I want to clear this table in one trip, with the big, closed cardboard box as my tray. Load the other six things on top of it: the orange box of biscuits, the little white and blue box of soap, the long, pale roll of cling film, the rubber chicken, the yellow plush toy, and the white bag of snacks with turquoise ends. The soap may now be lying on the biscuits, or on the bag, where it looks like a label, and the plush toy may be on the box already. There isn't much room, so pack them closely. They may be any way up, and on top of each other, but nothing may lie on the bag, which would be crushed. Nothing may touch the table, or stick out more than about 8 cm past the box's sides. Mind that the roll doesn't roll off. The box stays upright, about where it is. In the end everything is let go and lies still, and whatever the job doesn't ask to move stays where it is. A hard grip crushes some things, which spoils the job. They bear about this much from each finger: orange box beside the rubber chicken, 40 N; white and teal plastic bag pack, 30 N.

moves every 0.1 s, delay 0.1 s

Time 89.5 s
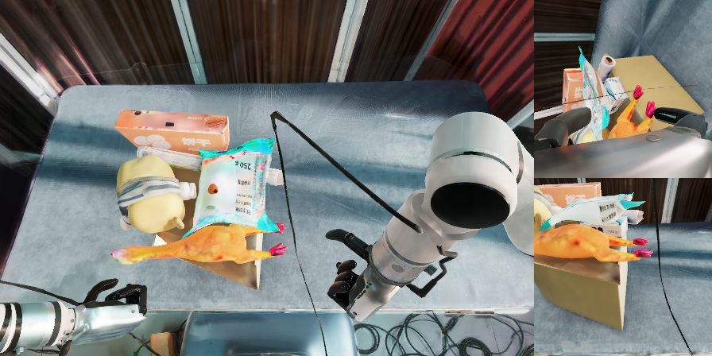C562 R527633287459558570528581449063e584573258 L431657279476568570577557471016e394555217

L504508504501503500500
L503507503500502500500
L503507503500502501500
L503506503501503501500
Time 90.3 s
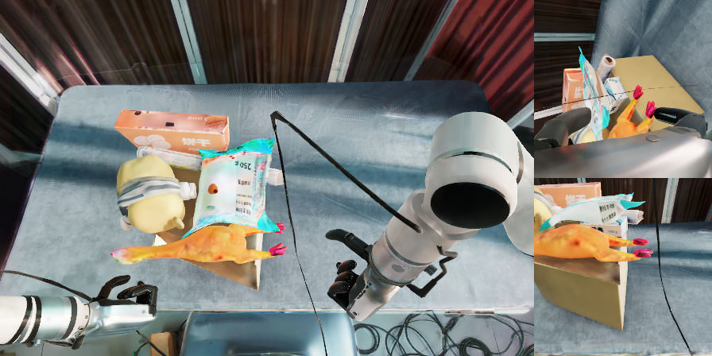C562 R527633287459558570528581449063e584573258 L434662281480566572575558467016e392559221

hold
hold
hold
L500500504
L500500507
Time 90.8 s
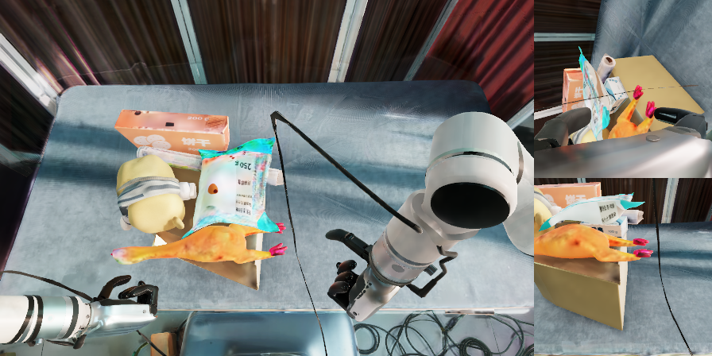C562 R527633287459558570528581449063e584573258 L433662282480566572575558468016e391560222

L500500507
L500501506
L500501506
L501500506
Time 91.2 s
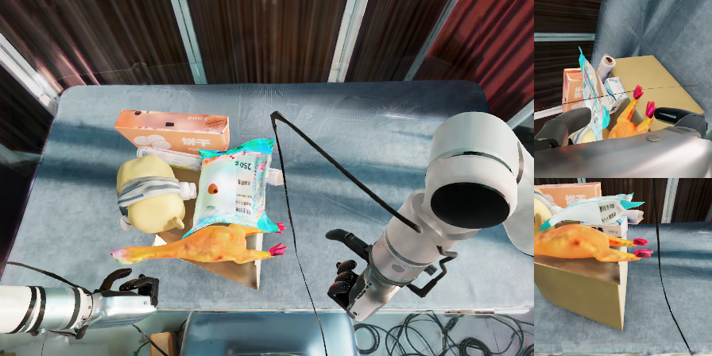C562 R527633287459558570528581449063e584573258 L433662285479566572575558468016e391561224

L501500503
L500500503
L500501505
L500501507
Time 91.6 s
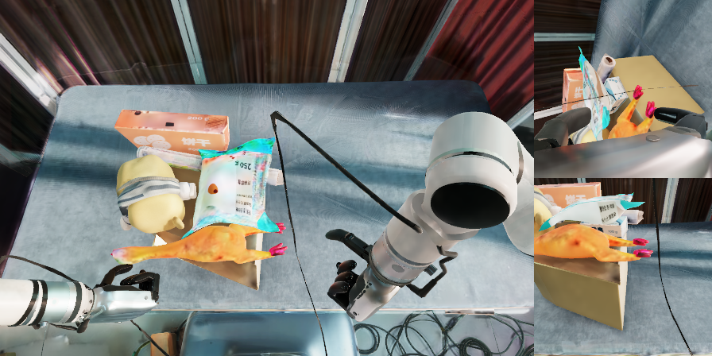C562 R527633287459558570528581449063e584573258 L433662287479566572575558468016e391562225

L501500506
L500500506
L500500504
L500500504
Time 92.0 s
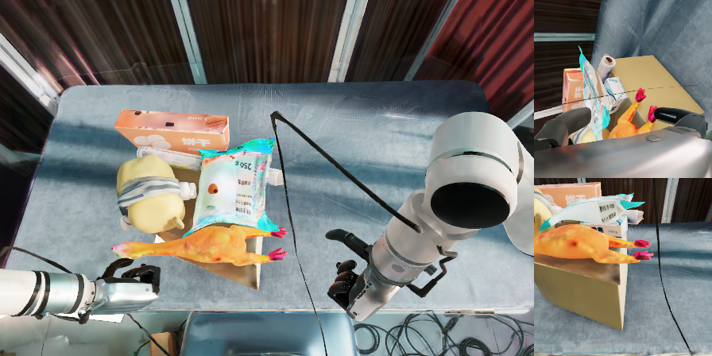C562 R527633287459558570528581449063e584573258 L433662290480566572575558468016e391563227

L501500506
L501500505
L501501502
hold
